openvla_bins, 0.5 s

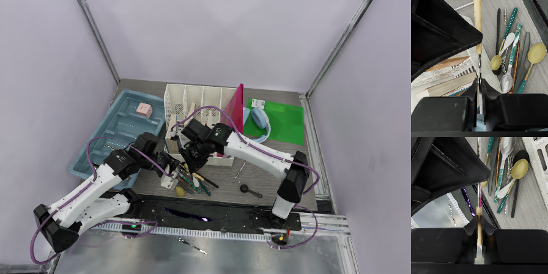R -56 126 828, -52 46 72, 52 -50 69, 5. L -112 106 853, 75 26 61, -45 87 18, 5. Camera 978, 2 -51 -86

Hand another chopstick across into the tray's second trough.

128 128 128 128 128 127 73 127 128 129 127 129 128 0
